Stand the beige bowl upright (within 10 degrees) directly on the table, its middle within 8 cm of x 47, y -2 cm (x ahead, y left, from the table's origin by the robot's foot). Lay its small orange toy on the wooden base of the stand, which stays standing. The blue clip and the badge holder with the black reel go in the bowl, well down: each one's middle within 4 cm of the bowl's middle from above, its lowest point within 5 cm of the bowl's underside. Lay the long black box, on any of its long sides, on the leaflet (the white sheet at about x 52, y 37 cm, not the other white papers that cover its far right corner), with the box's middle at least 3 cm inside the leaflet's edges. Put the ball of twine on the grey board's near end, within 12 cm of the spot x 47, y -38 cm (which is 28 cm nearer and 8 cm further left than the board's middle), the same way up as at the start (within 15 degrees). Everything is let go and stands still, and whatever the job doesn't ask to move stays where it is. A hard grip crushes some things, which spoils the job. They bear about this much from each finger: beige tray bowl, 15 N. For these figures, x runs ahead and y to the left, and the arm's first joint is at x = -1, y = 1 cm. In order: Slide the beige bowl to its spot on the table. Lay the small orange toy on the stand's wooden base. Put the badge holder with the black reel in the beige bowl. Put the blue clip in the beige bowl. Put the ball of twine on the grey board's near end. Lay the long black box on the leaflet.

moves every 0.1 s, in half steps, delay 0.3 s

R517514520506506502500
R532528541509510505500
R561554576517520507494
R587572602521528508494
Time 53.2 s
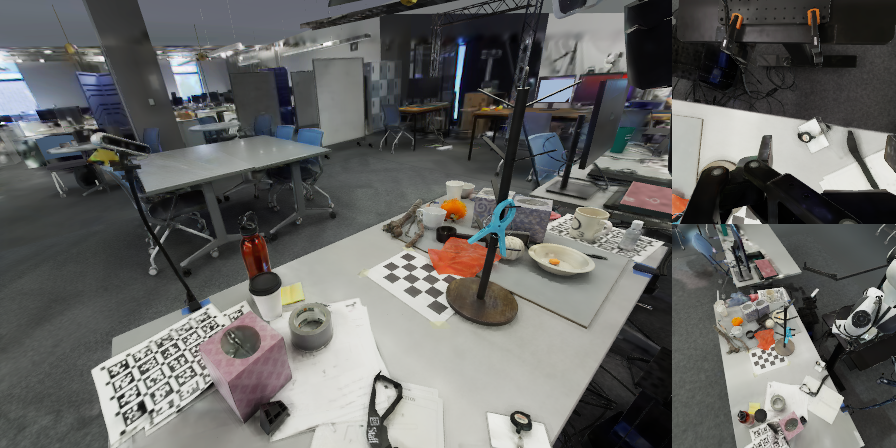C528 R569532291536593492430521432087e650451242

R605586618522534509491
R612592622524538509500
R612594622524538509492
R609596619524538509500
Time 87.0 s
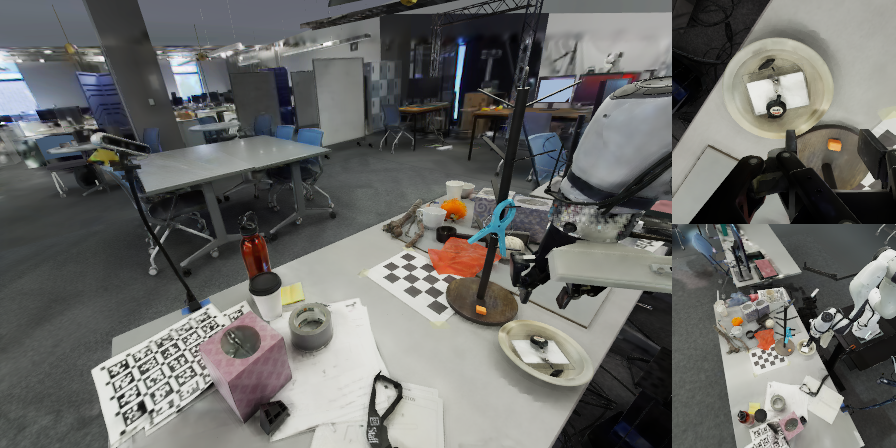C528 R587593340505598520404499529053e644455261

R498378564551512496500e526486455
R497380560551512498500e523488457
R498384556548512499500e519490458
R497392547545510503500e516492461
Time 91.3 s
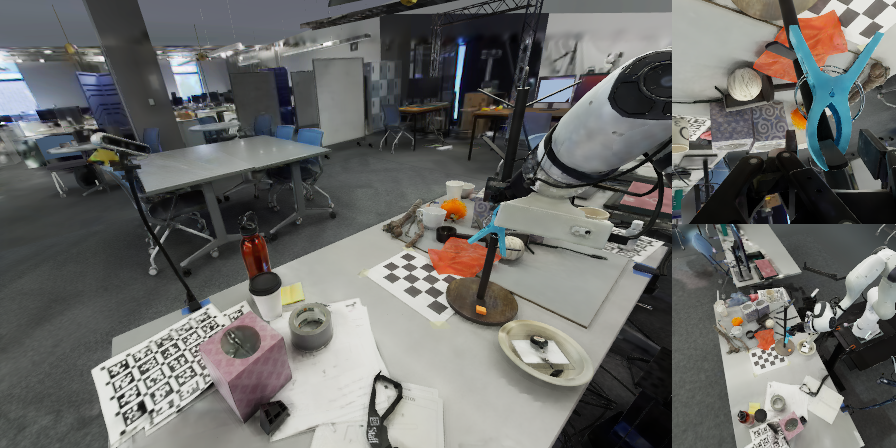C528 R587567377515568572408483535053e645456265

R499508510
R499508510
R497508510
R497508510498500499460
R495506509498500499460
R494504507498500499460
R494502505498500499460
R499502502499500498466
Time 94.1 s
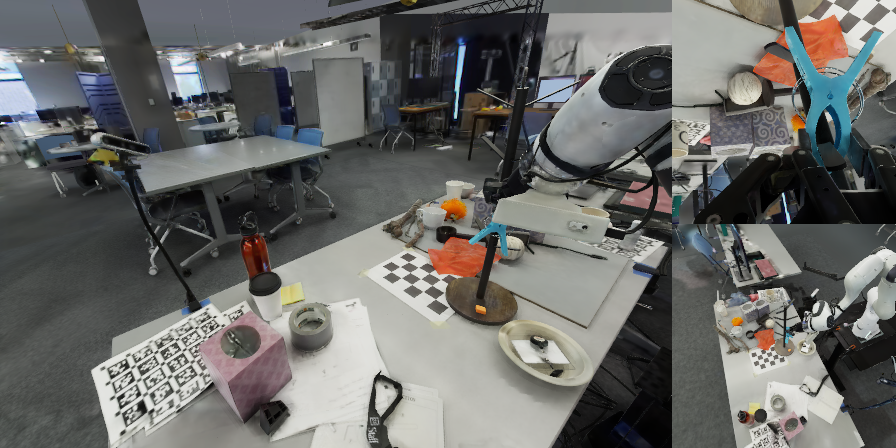C528 R587567379515571569408484536033e645456266

R505448426505502497490
R507446427505502497490
R509448428507502498490
R511452428507504498490
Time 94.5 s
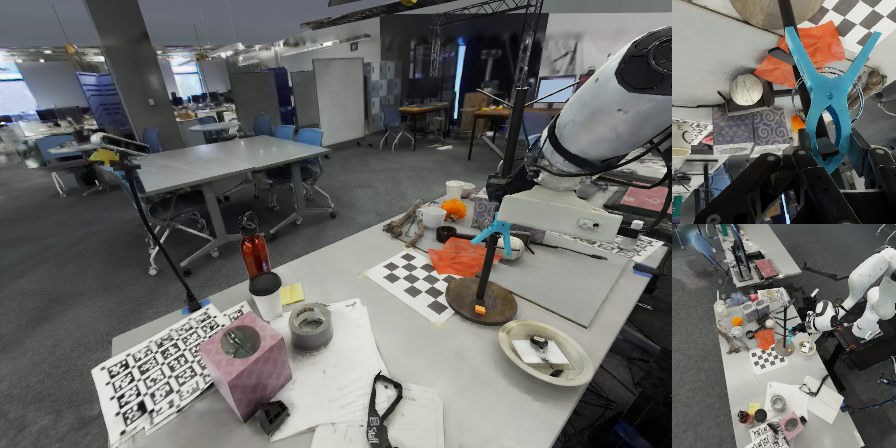C528 R585564373514571569408484535033e646455261

R511460420507504498490
R509470411506506500490
R514488415503508503490
R519504422498510508490
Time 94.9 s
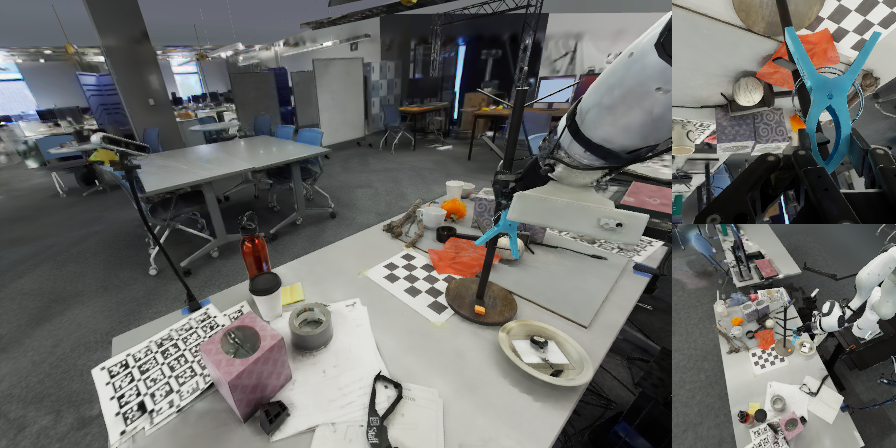C528 R583560365514571569408484535033e648453254

R531530442484518518490
R541552458469526526490
R548572470460534536490
R556584479455536541490
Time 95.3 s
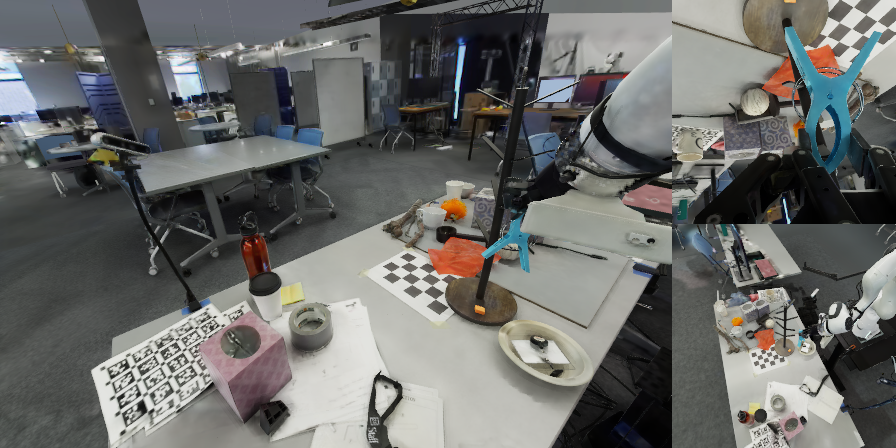C528 R582561354514573567409483537033e650452249

R555588483455536539490
R553588484456536537490
R544580484461532534490
R539572482464530531490
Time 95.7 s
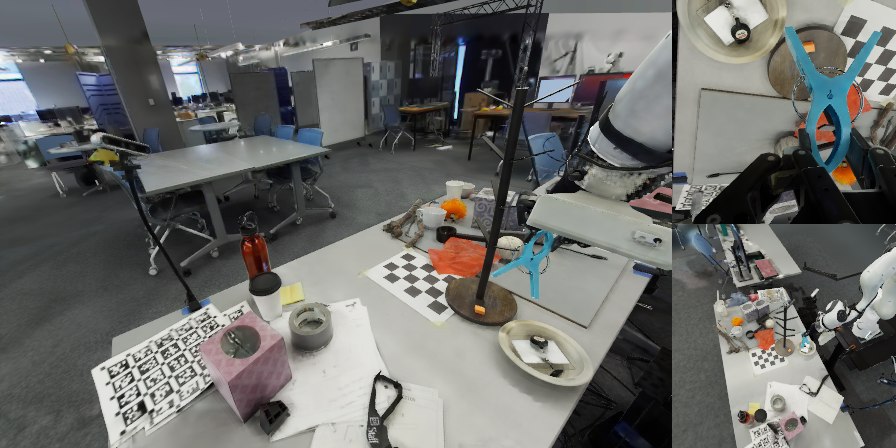C528 R588572350509588547420478556033e651452251

R535564481467528528490
R532560482470526525490
R530556482470524525490
R530556482470524523490
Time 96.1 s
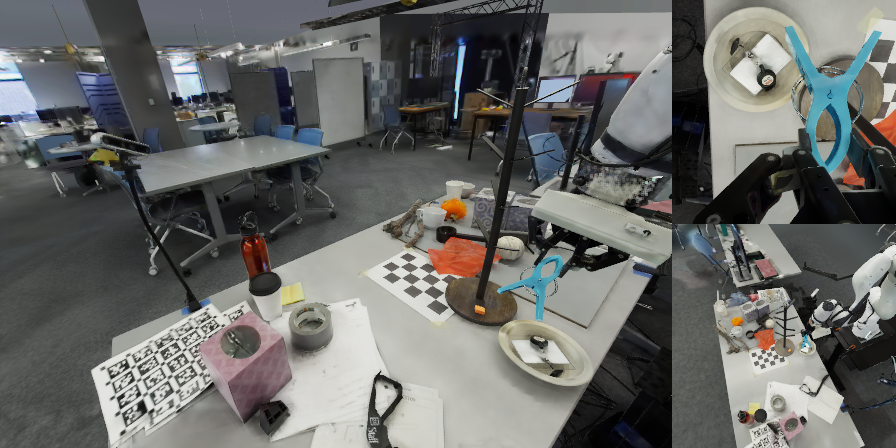C528 R595585349498597525435480573033e650453257

R530560482467524526490
R528564483465526527490
R523574484458528531490
R519580485452530536490
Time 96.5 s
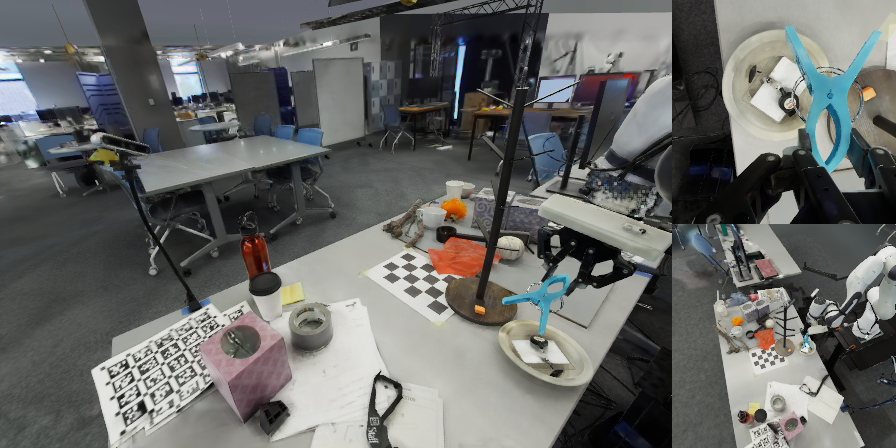C528 R600595347487599509448485584033e649455264

R512588493462524529490
R508594502477516520490
R496584501486508511490
R486572498492504506490
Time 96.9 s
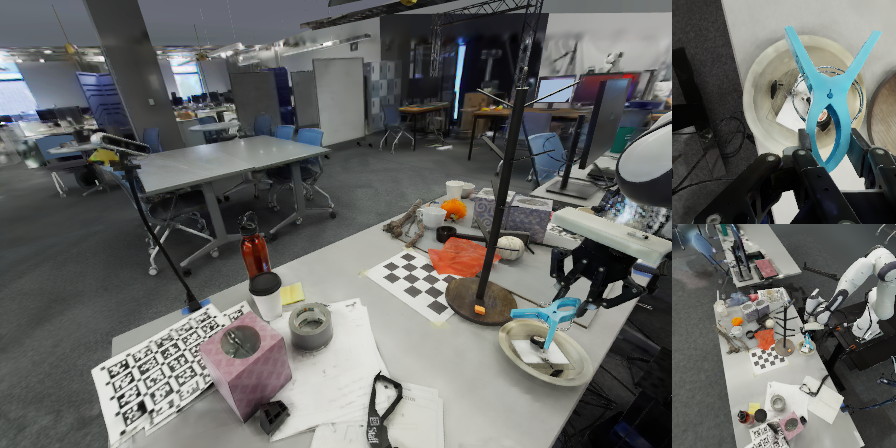C528 R607608344470595492465497593033e649460275

R481550501
R480534503
R484518504
R486508504
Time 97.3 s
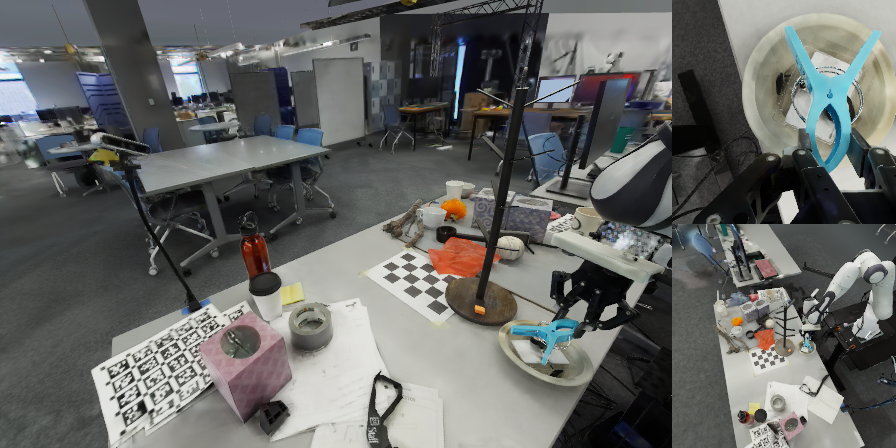C528 R609620344466593488467501595033e649466286

R489504503
R491506502
R493502496
R496498491499502498490
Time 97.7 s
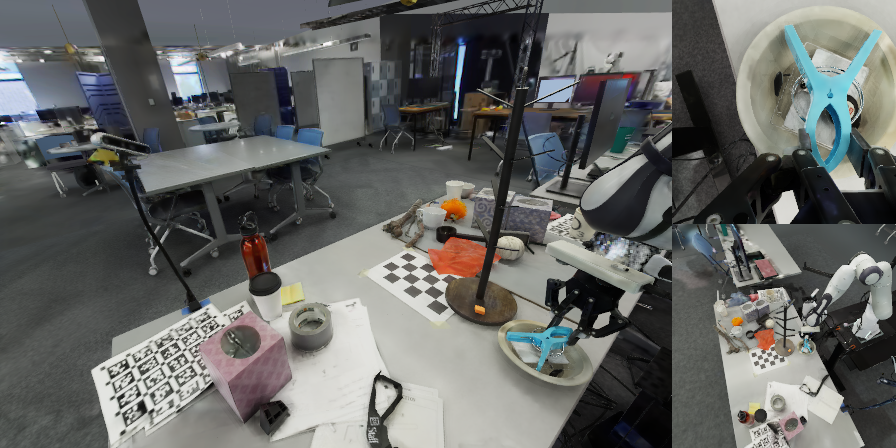C528 R608624344466593487467501594033e649469290

R496498491499502498523
R496498491499502498523
R496498491499502498523
R496496491499502498516
